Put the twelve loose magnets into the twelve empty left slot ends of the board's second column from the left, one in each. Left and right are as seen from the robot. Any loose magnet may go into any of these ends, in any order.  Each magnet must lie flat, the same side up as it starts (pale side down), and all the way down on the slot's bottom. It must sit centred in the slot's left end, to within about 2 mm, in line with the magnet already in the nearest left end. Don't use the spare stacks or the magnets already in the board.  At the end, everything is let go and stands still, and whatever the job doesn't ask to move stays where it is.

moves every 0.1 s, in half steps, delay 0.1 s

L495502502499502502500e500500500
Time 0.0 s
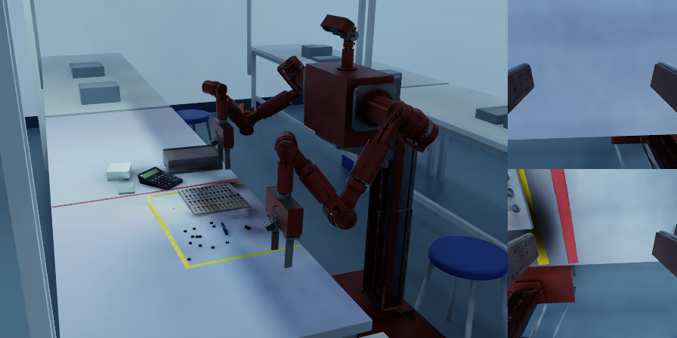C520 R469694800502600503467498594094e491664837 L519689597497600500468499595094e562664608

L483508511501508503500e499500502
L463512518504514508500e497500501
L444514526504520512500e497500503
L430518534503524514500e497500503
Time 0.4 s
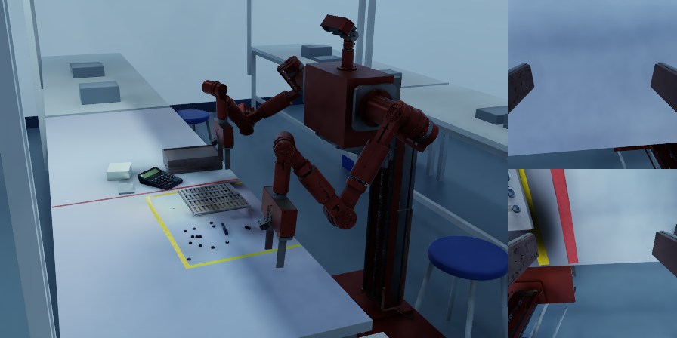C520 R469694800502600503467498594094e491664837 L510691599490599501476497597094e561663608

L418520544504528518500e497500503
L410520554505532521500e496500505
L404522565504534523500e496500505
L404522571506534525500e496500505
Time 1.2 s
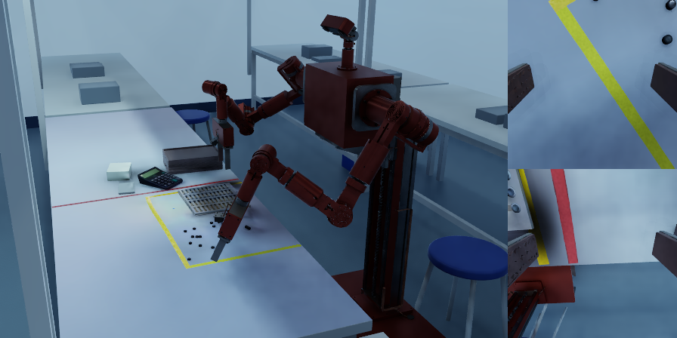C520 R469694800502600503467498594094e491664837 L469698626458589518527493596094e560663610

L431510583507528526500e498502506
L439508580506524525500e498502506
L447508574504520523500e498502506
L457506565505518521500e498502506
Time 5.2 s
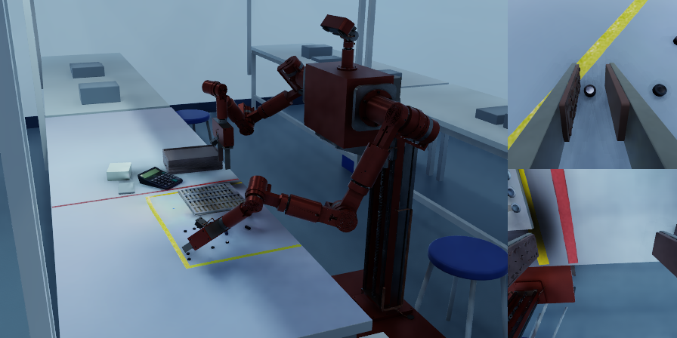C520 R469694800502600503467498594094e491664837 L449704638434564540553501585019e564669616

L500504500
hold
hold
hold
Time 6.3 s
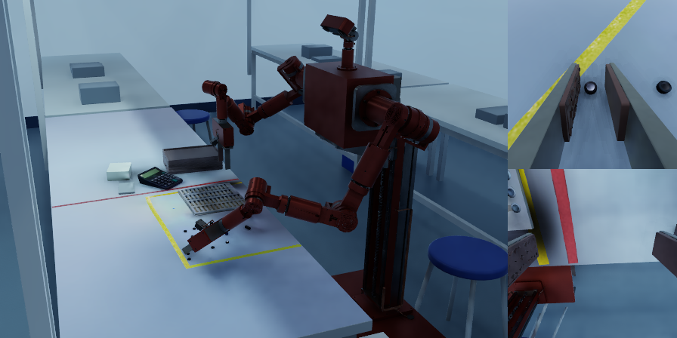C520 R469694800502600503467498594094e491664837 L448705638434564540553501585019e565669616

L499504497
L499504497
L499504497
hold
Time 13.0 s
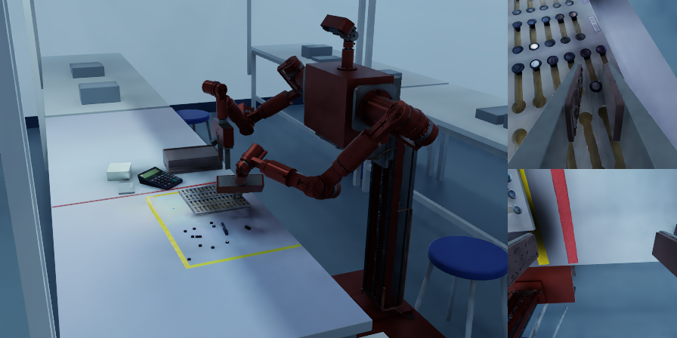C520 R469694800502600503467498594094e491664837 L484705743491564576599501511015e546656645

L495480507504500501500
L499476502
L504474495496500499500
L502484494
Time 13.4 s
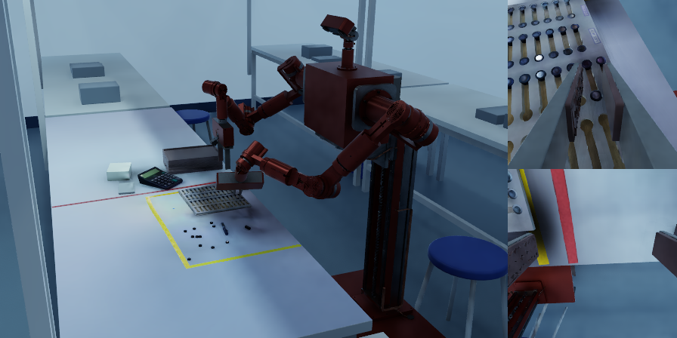C520 R469694800502600503467498594094e491664837 L484701744491563577599501511015e546656645

L499494497
hold
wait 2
L497500497e502502501
L490502492498494499500e506506500
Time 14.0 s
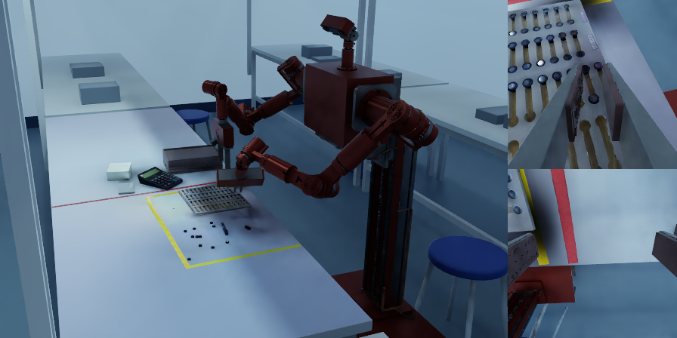C520 R469694800502600503467498594094e491664837 L484699743491564576599501511015e545655644

L479504482496486499500e511514500
L467506469496478499500e515520499
L458508457494472498500e520524499
L450510443492466497500e523528500
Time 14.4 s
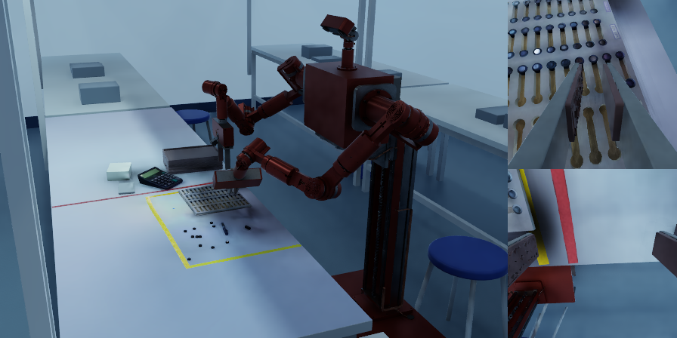C520 R469694800502600503467498594094e491664837 L477700737480567572596500526015e548659644

L443508430494458498500e529530502
L436506413494452498500e532532501
L435506397494448498500e533532504
L440504386496444499500e535532504
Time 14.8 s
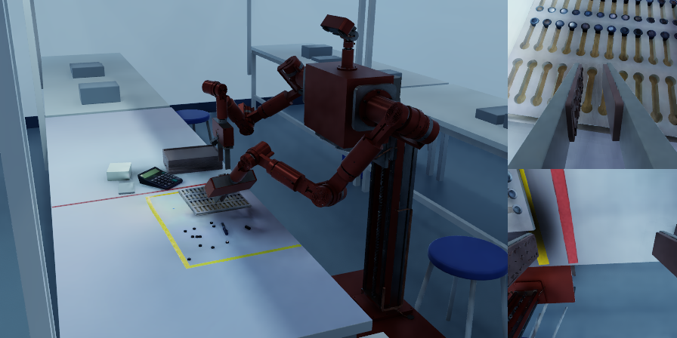C520 R469694800502600503467498594094e491664837 L463701718458570558581500558015e554665645

L448504374496442499500e535530502
L455502366498442499500e535528504
L465502364500442500500e535526504
L478502368500446500500e533522504
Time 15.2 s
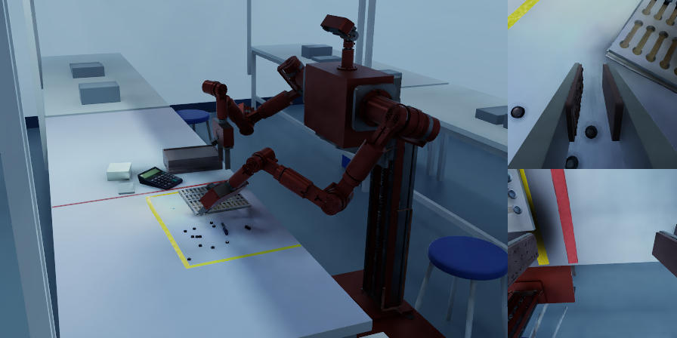C520 R469694800502600503467498594094e491664837 L454701694440571537553500585015e560670646

L488500381499454502500e526518503
L495500398499460502500e524516505
L502500426500470500500e516510504
L503498458500484500500e508506501
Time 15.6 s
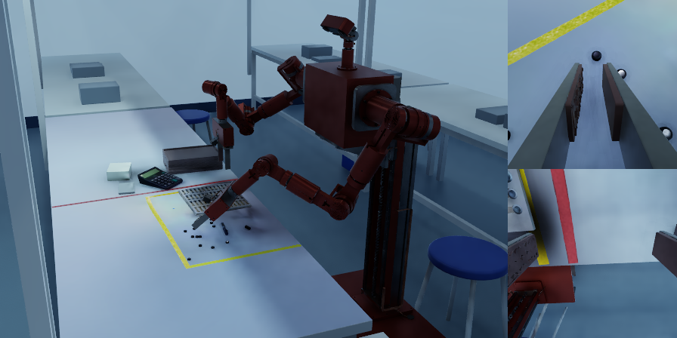C520 R469694800502600503467498594094e491664837 L452701670431570516522500598015e566674646

L502500484e504502500
hold
hold
hold
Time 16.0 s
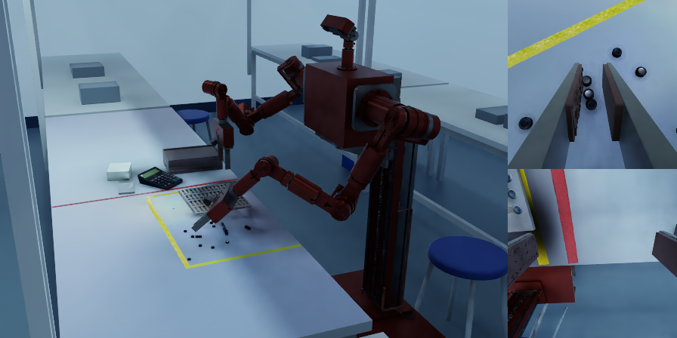C520 R469694800502600503467498594094e491664837 L452701666430570512518500598015e567674645

hold
L498504499
L498508499
L500508500e497502463
L501508498e495500451
L500506496
L499504497
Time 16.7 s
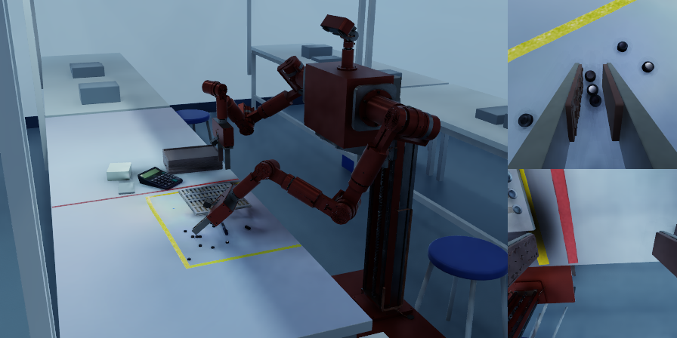C520 R469694800502600503467498594094e491664837 L452703665430570512517500599015e566675640

L500506500e495496462
L500506500e491494454
L499504497
L498502499
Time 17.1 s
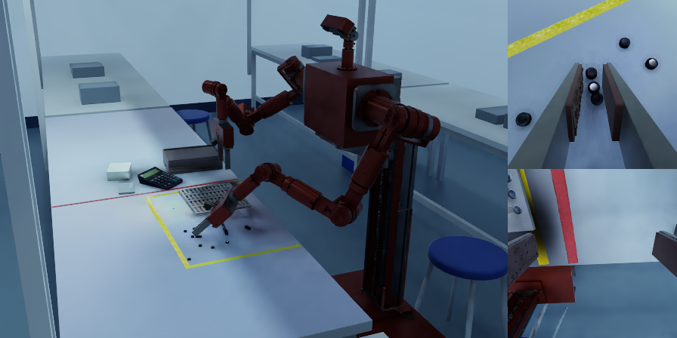C520 R469694800502600503467498594094e491664837 L452704665430570512517501599015e565674634

L500504500e494494475
L500504500e493494468
L501504498
L500504500
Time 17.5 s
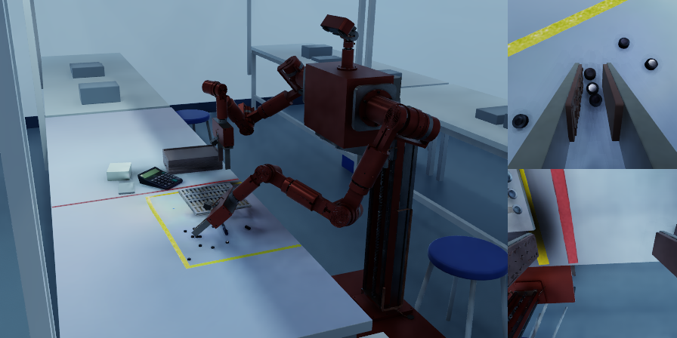C520 R469694800502600503467498594094e491664837 L452705665430570512517500599015e564673631

L500504500
L500504500e495494479
L500504500e496494477
hold
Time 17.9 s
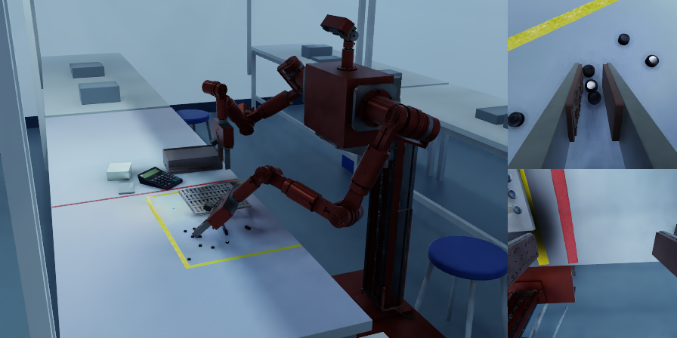C520 R469694800502600503467498594094e491664837 L452706665430570512517500599015e564673629

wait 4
L499500502
L499500504
hold
hold
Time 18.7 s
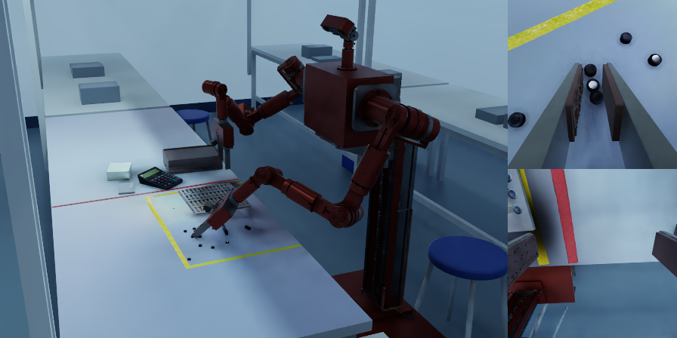C520 R469694800502600503467498594094e491664837 L452706665430571512517500599015e564672628

hold
hold
L500500500500500500491
L500500500500500500491
hold
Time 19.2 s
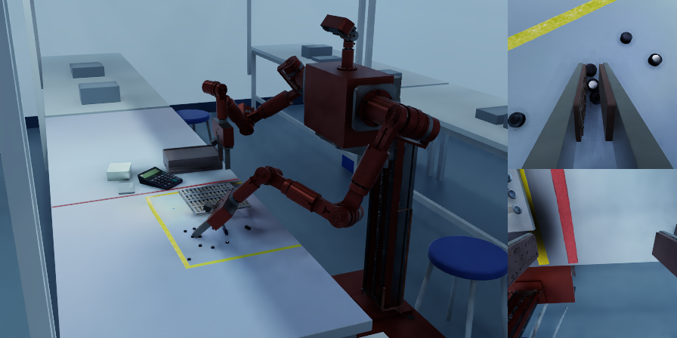C520 R469694800502600503467498594094e491664837 L452706665430571512517500599009e564672628

hold
hold
L500488500
L500476500
L500472500
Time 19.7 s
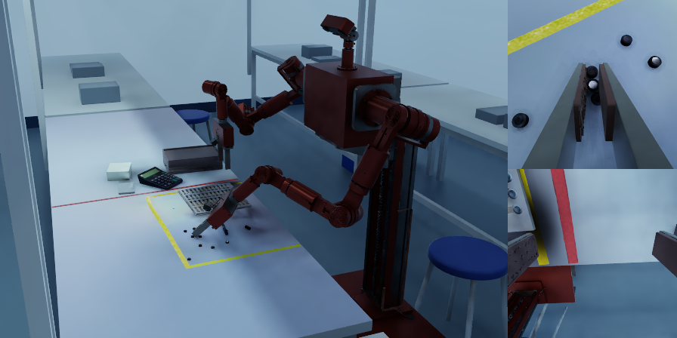C520 R469694800502600503467498594094e491664837 L452704665430570512517501599009e563672628

L500472500
L500472500
L500472500
L500484500
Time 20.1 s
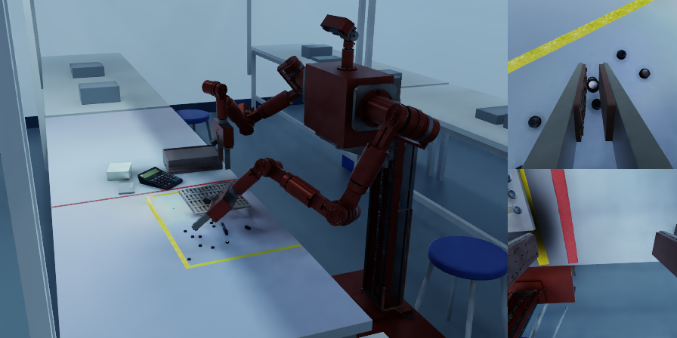C520 R469694800502600503467498594094e491664837 L452698665430570512517500599009e561670627

L498494499e493494489
Le496494488
hold
hold
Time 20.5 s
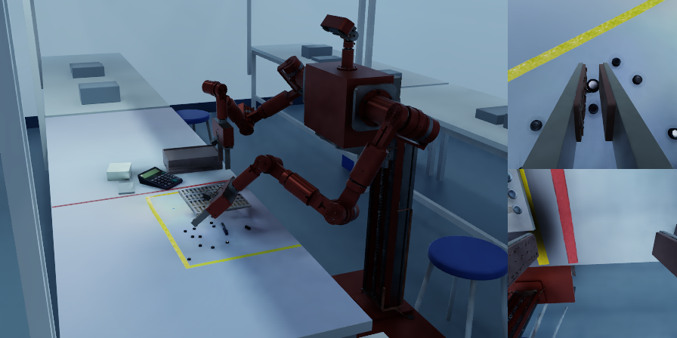C520 R469694800502600503467498594094e491664837 L452696666430570512517500598009e560669627

hold
L503504520500506500500e499500504
L514514573499522497500e493498519
L529522634498544493500e485494535
L544524680498560493500e481490546
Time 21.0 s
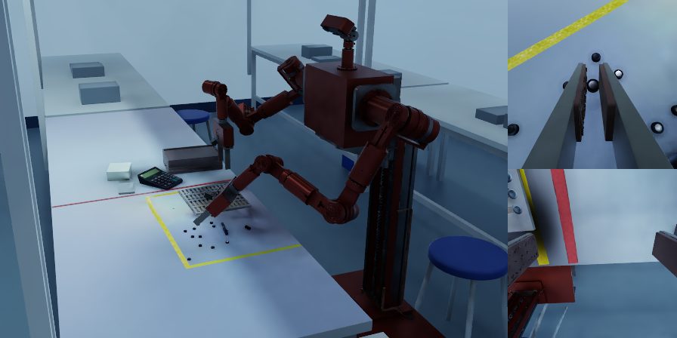C520 R469694800502600503467498594094e491664837 L455700680435572523534501594009e558668630

L564518709501570496500e478486554
L580508711503572499500e479484556
L586498696504568501500e479482556
L582492666505558504500e484482549
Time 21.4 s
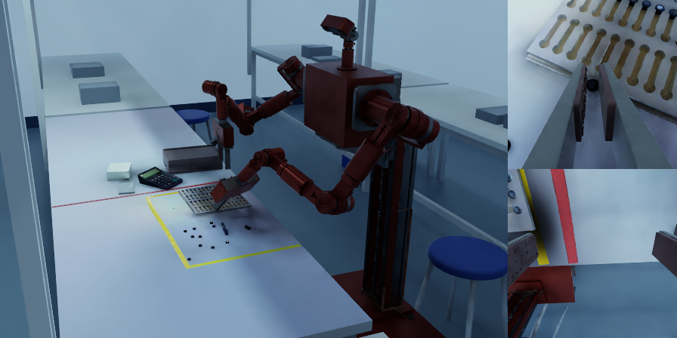C520 R469694800502600503467498594094e491664837 L471703724456573552577500564009e555666641

L569488625505544504500e488486538
L543492569503526503500e494492521
L516496525502510501500e497496508
L502500505
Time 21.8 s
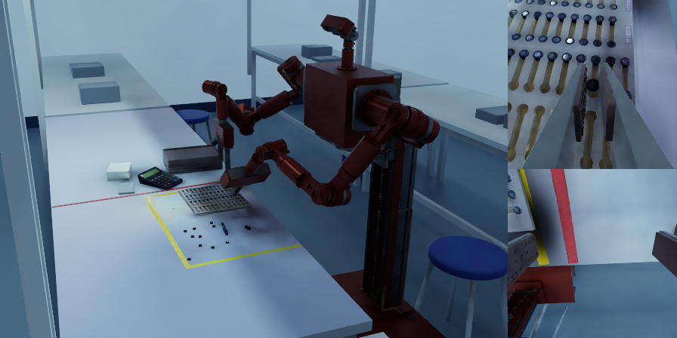C520 R469694800502600503467498594094e491664837 L480700742467570563589501546009e553663647

hold
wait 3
L500502500
L500506500
L500508500
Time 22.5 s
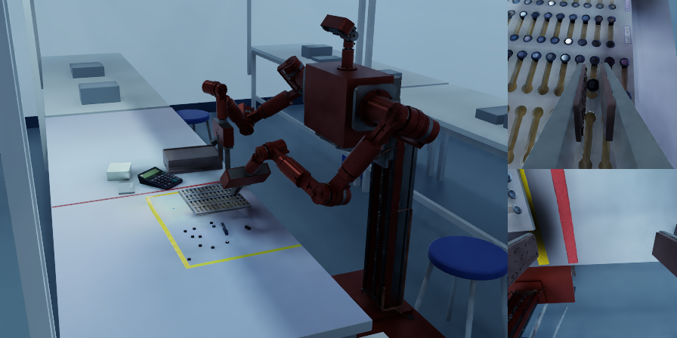C520 R469694800502600503467498594094e491664837 L480701742467570563589501546009e553664648

L500508500e514510514
L500506500e515510516
L502506501
L500504500
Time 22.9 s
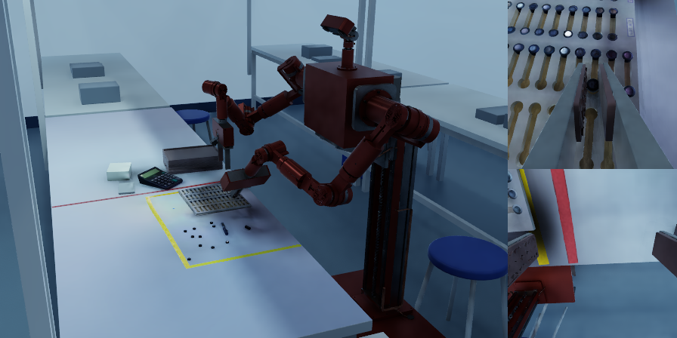C520 R469694800502600503467498594094e491664837 L481703741468571563589500546009e554665649

L500504500
L500506500
L500506500
L500506500
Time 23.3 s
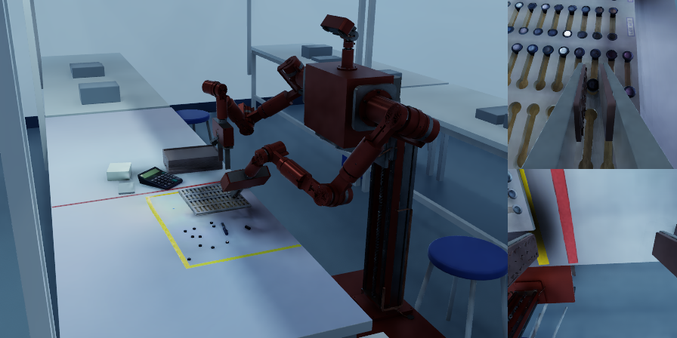C520 R469694800502600503467498594094e491664837 L480704741468571563589500545009e555665649

L500506500
L500506500e509506510
L500504500e509506510
L501504503
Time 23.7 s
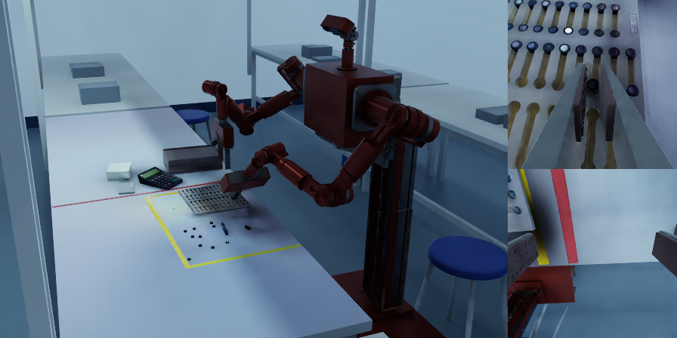C520 R469694800502600503467498594094e491664837 L480705741467570563589500546009e555666650

hold
hold
hold
hold
L501504498
L501504496
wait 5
L500502500
L500504500
hold
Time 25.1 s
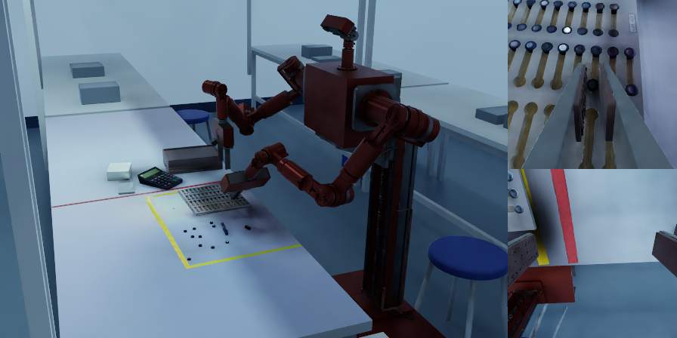C520 R469694800502600503467498594094e491664837 L480705742467570563589500546009e556666650

hold
hold
hold
L500500500500500500505
L500500500500500500506
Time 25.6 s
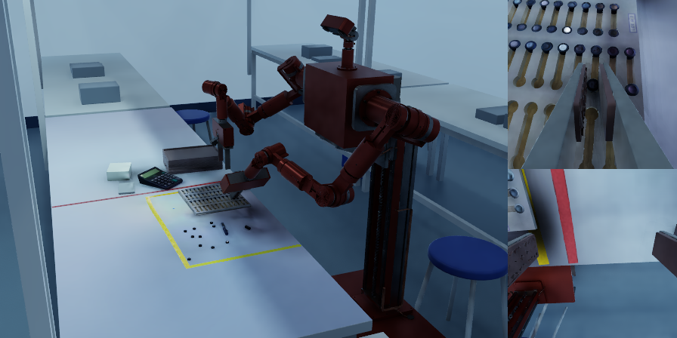C520 R469694800502600503467498594094e491664837 L480705742467570563589501546011e556666650

hold
hold
L499490502501500503500
L496480505503500503500
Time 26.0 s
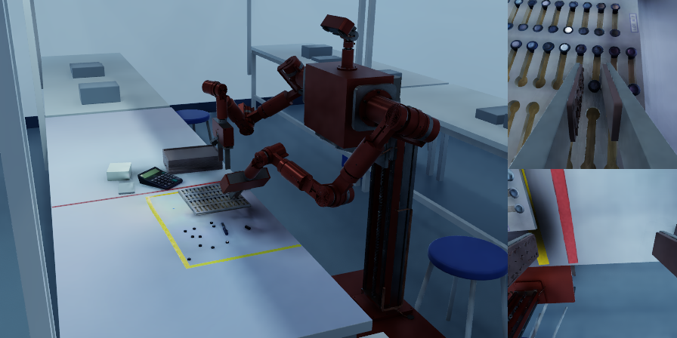C520 R469694800502600503467498594094e491664837 L480705742467570563589501546014e556666650

L499476502
L503472497499500497500
L501482496
L498494499
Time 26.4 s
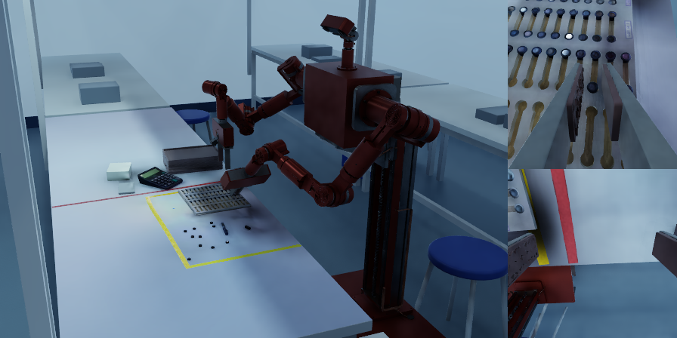C520 R469694800502600503467498594094e491664837 L480701741467570563589501545014e555665650

hold
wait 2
L490496488500494500500e503504497
L463492450506482500500e515514488
L431490398510468502500e529528479
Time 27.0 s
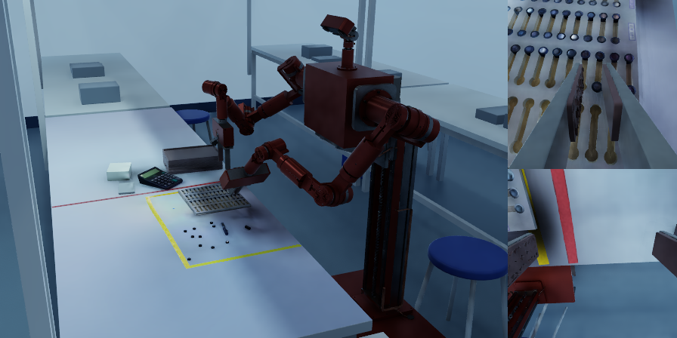C520 R469694800502600503467498594094e491664837 L477698737463568563586500550014e557667648

L411496342512454502500e541538470
L408506292509442503500e551542465
L422516254505438504500e557540466
L448520236501438503500e557536468
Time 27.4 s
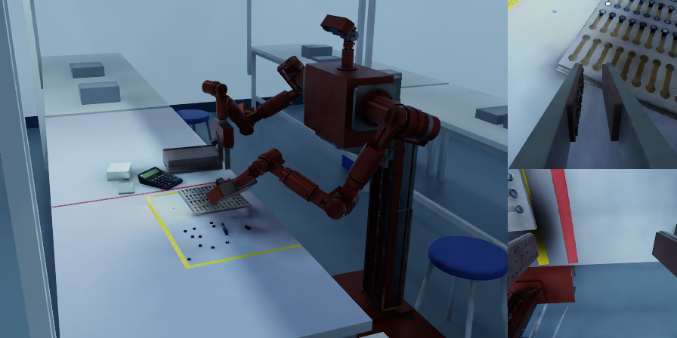C520 R469694800502600503467498594094e491664837 L460699702442564551564497577014e565673643

L479526245496442500500e555530471
L501520296493454502500e544522480
L508514373496472500500e528514487
L505506453500490500500e510504495
